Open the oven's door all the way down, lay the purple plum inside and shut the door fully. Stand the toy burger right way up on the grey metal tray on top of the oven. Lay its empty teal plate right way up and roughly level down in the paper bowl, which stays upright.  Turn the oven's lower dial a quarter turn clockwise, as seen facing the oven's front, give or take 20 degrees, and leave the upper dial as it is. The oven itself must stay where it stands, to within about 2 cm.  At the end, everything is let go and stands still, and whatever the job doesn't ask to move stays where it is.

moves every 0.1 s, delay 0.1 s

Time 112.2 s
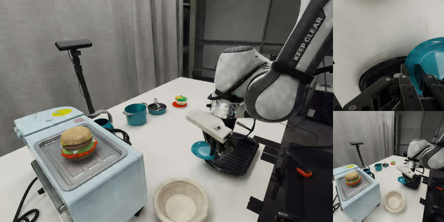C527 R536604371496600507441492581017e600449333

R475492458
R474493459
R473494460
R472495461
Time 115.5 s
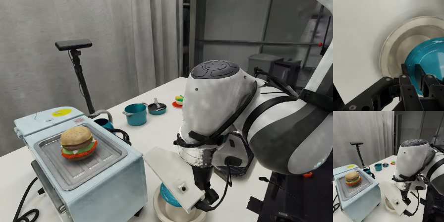C527 R510604331493599510440488579017e590453321

R502500500
R503501500
R502500500
hold
hold
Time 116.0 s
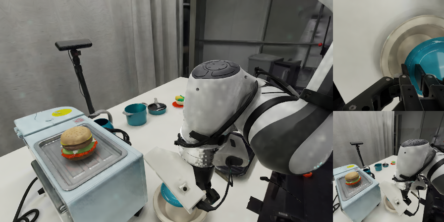C527 R511604331494599510440489579017e590453321

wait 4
R499509500
R499516499
R499521499
R497524499
R496524500
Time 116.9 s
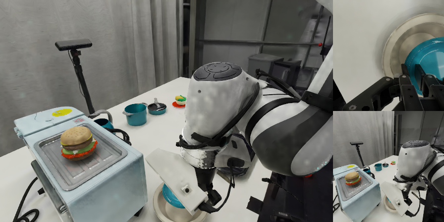C527 R512605331494599509440489579016e590453321

R495523500e478513489
R494521501e479513487
R493519500
R493519499
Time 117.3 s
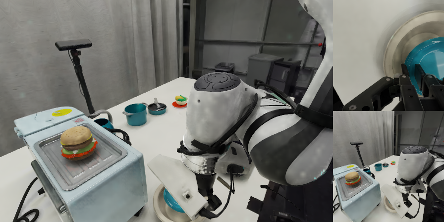C527 R512609331494599509441490580016e586455320

R492517501
R492515502501500502514
R491512503501500502511
R492510502501500501511
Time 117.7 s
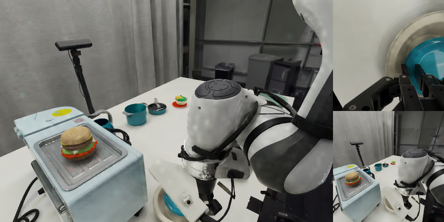C527 R513612330494599508441490580016e584456319

R492508502
R492508501
R492508501
R493508501
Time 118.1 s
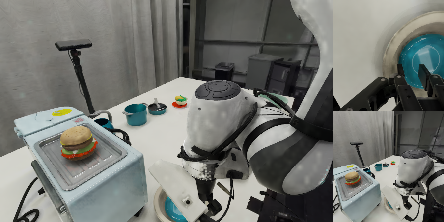C527 R512612330494599509441489580028e583457319

R495507501
R497504501
R498501500
hold
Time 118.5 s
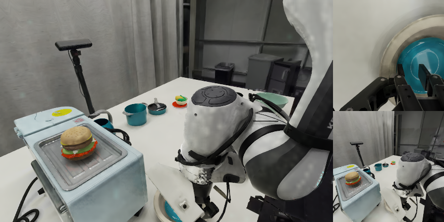C527 R511615331493599509440489580028e581458318

R500497500
R501498500
R502498500
R502498499
R502498499
R502498499
R502498499
R502498499
R502498499
R502498499
R502498499
R502498499
R502498499
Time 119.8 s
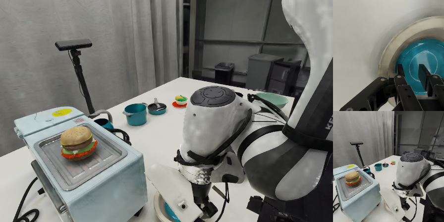C527 R510614331493599509440488579028e580458318

R502499500
hold
hold
hold
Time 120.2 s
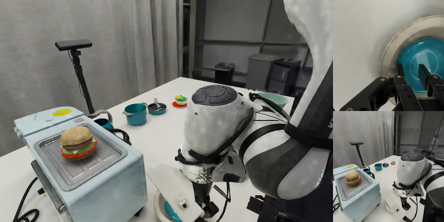C527 R511614331493599509441488580028e581458318

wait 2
R499478500
R499455500
R500434500
R501421500
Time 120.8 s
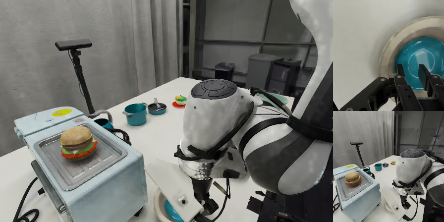C527 R510611331493599509441489580028e583457318

R504438501
R507462502
R508485503
R507499504502498499500
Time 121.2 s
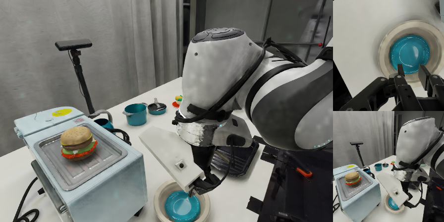C527 R509591330492599508442489581028e600448321

R503504504502498499500
R501503504502498499500
R498502503
R498502502
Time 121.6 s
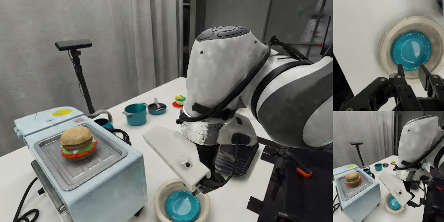C527 R511591330493599508441489580028e601448321

R498502501
R498502501
R498502501
R497501500
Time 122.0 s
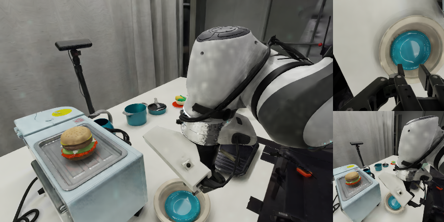C527 R511591330493599509440489579028e601448321

R497501500
R497500500
R497500500
hold
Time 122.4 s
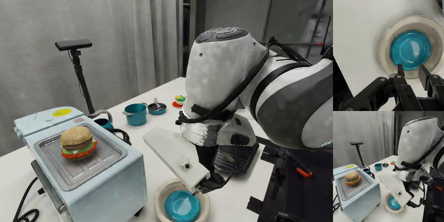C527 R511592331493599509440489579028e601448321

hold
hold
hold
hold
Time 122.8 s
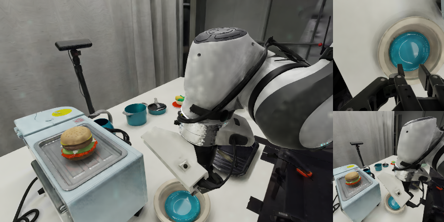C527 R510592331493599509440488579028e600448321

hold
hold
hold
hold
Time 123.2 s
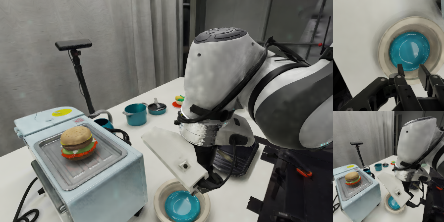C527 R510592331493599509440488579028e600448321

hold
hold
hold
hold
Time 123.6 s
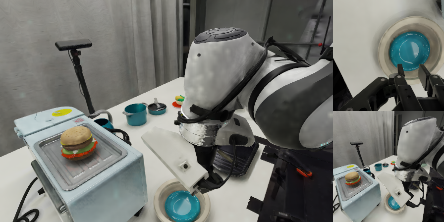C527 R510592331493599509440488579028e600448321

hold
hold
hold
hold
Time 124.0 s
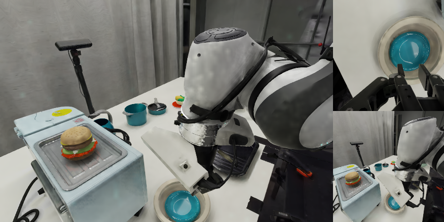C527 R510592331493599509440488579028e600448321

done
